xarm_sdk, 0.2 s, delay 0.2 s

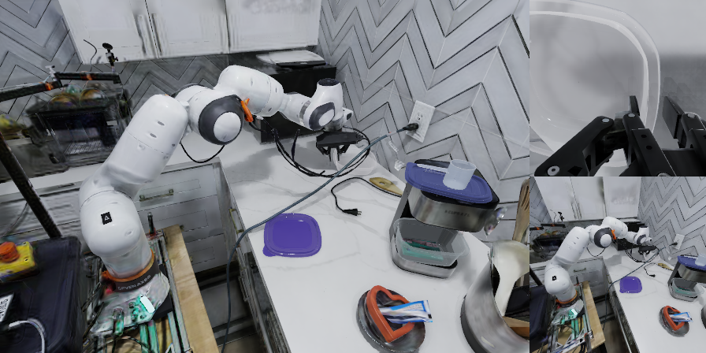R 803 153 34, 28 5 -96, -78 59 -20, 29. Camera 139 -568 602, 35 74 -57, 90 -44 -2
arm.set_servo_cartesian([803.2, 152.7, 34.1, -168.2, 11.8, -124.4])
arm.set_gripper_position(278)

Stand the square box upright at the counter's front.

arm.set_servo_cartesian([802.5, 152.3, 34.3, -168.1, 11.9, -124.3])
arm.set_gripper_position(3)
